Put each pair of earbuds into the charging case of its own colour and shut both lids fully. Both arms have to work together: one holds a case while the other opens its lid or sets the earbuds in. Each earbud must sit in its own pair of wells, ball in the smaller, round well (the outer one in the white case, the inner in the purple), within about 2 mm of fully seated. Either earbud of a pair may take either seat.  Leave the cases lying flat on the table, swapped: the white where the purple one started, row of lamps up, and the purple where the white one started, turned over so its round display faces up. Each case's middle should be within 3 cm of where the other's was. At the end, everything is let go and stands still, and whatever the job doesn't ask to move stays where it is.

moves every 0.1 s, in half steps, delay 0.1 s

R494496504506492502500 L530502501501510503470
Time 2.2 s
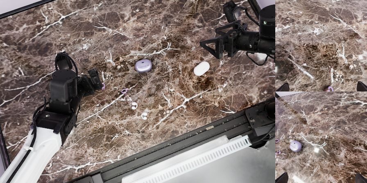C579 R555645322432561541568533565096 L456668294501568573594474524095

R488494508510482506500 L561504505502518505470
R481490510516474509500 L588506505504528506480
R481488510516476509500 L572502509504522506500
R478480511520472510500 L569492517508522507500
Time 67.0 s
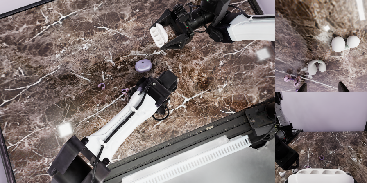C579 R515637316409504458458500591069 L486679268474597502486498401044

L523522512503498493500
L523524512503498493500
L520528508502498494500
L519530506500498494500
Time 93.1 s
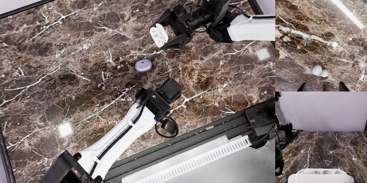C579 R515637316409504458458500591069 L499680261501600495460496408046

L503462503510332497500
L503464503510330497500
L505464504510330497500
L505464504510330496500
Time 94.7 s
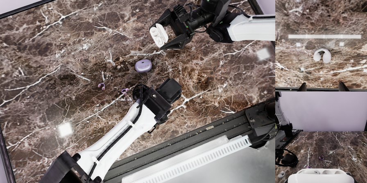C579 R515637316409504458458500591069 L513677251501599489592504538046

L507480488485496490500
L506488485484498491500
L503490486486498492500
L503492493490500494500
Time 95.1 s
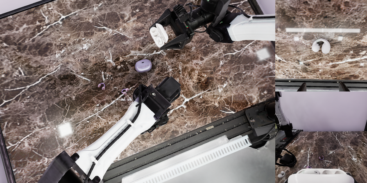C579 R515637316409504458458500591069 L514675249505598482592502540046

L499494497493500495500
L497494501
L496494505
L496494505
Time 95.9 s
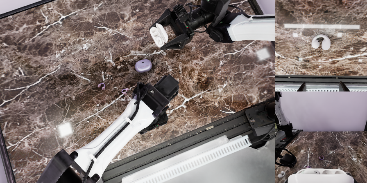C579 R515637316409504458458500591069 L515674248508597478591502540046

hold
L492512520
L483524536
L483524536
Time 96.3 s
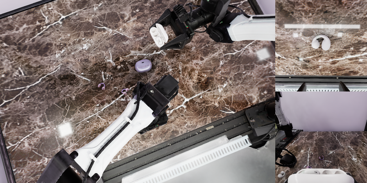C579 R515637316409504458458500591069 L514674249508597478592501540046

L481528536
L487524532
L491522533
L494518530
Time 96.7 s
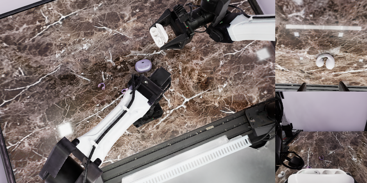C579 R515637316409504458458500591069 L511678253507597476591503541046

L496520526506500500500
L501520520507500499500
L502520516507500499500
L500522515506500500500
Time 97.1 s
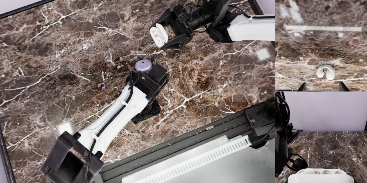C579 R515637316409504458458500591069 L510680256508597476591503541046

L497526512
L496530511
L496528509
L495522507
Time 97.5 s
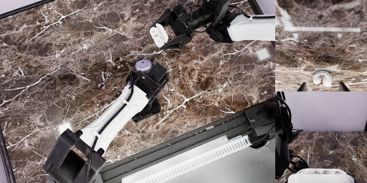C579 R515637316409504458458500591069 L510683257508597477591502541046

L494516504
L494512504
L493512501
L493512501
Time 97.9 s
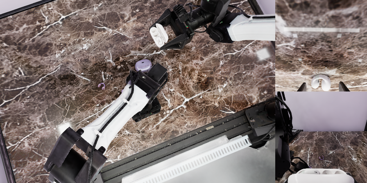C579 R515637316409504458458500591069 L511683258509597477591501541046

L493512501
L491512501
L492510499
L494506500
hold
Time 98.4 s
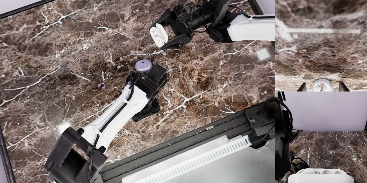C579 R515637316409504458458500591069 L510685258508597478591502541046

hold
hold
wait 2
L501500498500500500495
L501502498500500500495
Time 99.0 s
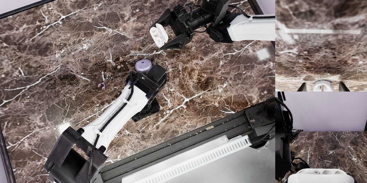C579 R515637316409504458458500591069 L510685258507597479591502541046

L501502498500500500495
L501502498500500500495
L502500501500500500495
L500500500500500500495
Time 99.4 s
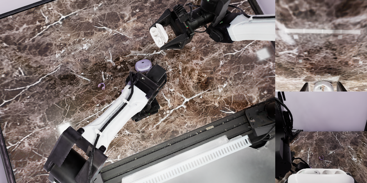C579 R515637316409504458458500591069 L510685258507597479591502541039

L501500498500500500495
L501500498500500500495
L501500498500500500495
L499500497500500500495
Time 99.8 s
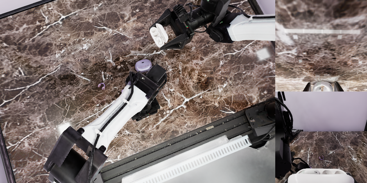C579 R515637316409504458458500591069 L510685258508597479591502541032

L498480499512508496495
L498462499526516493495
L496446509537522489495
L500430526547526485495
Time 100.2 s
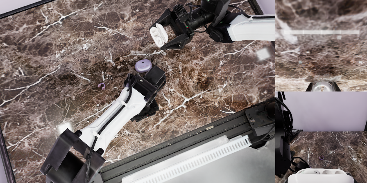C579 R515637316409504458458500591069 L508685257508598481592500539026

L512422550557530477495
L514422562559532476495
L512426567561532477508
L510430571560532479500
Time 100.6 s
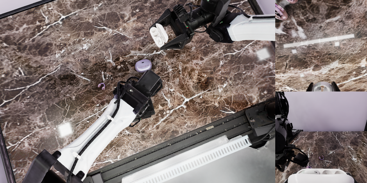C579 R515637316409504458458500591069 L505679259513599499596488526026

L508428572560532479500
L505424578561532477500
L506420580564530476500
L506418580564532476500
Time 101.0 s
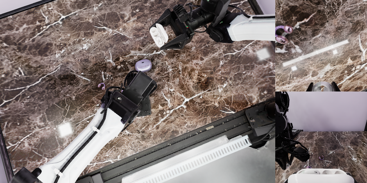C579 R515637316409504458458500591069 L503674265521596518597477509026

L510416582565532477500
L512412582565532477500
L513410581566532475500
L514406579568532476500
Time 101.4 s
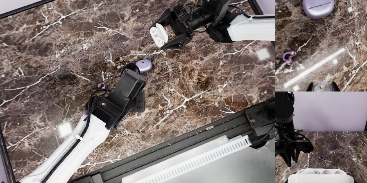C579 R515637316409504458458500591069 L501670273530589535595471491026

L515400575567534473500
L519396575570536472500
L519392575570536472500
L520390573570536472500
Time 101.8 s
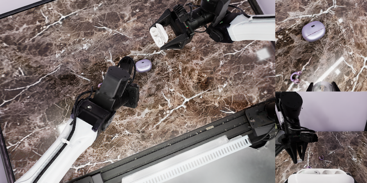C579 R515637316409504458458500591069 L498666281541577548591468473026

L521386571571538473500
L520382568572538471500
L519380566574538472500
L518378563574538472500
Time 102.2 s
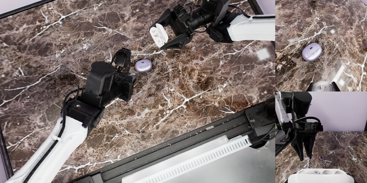C579 R515637316409504458458500591069 L497661290554562557584468455026

L518380561573540473500
L518388557572540475500
L517400554570540476500
L516402552569538478500
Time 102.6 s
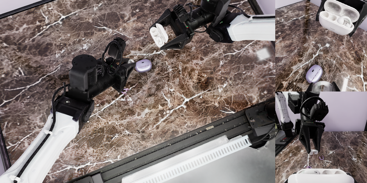C579 R515637316409504458458500591069 L495652299567541562574474438026

L514394551572538477500
L514384551575538479500
L521384545566532481500
L528392533555526486500
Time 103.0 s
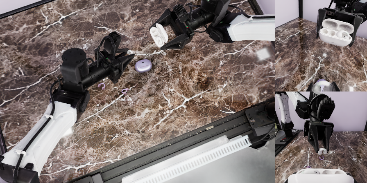C579 R515637316409504458458500591069 L495650307577523559563481425026

L533404520545520490500
L533418515538516492500
L532430517533514494500
L530438516529512492500
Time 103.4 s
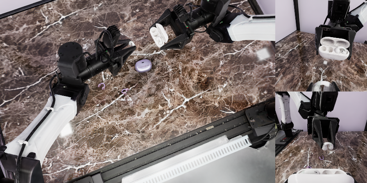C579 R515637316409504458458500591069 L496644311581513557559488420026

L531438515526512493500
L529440509526510493500
L528440505524510494500
L525442502524510494500
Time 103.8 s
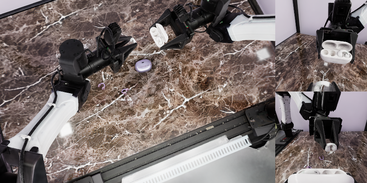C579 R515637316409504458458500591069 L497644313582512557558490419026

L523444503522510494500
L523444503522510494500
L523444503522508494500
L521450502519508495500
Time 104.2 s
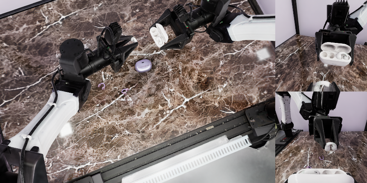C579 R515637316409504458458500591069 L498642313582509556557491418026

L513464499514506497500
L505482498507502499500
L500494500
hold
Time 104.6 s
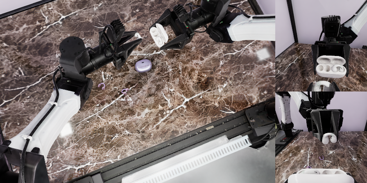C579 R515637316409504458458500591069 L501636314584503554554497416026

L497504501
L497504501
L498504499
L497504501
L497504501
L497504501
L498504499
L498504499
L498504499
L498504499
L499504497
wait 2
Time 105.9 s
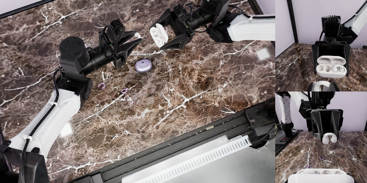C579 R515637316409504458458500591069 L501636314584504554554497416026

hold
L517498507499502502500
L534496516499504504500
L550490525498504506500
L556486531500506504500
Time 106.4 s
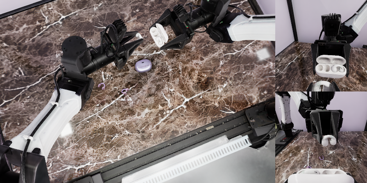C579 R515637316409504458458500591069 L503636314584505553554496416026

L543496528
L530516527494500504500
L523522524494500504500
L521518523
